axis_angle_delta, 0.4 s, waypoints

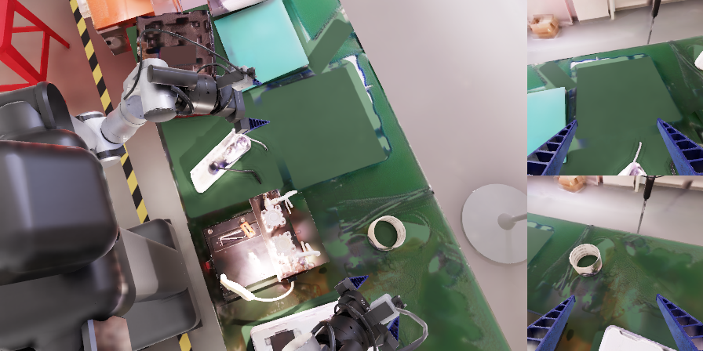R 535 -314 184, 77 22 -60, 28 -96 1, 103. L 446 220 209, 83 -12 -54, -17 -98 -4, 103. Camera 295 -198 1122, 9 25 -96, 94 -35 0

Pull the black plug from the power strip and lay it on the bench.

right position: -1.2 2.1 1.9; gripper: 9.5
left position: -0.4 0.1 -0.4; rotation: 0.20 0.35 -0.92 1.5; gripper: 9.7
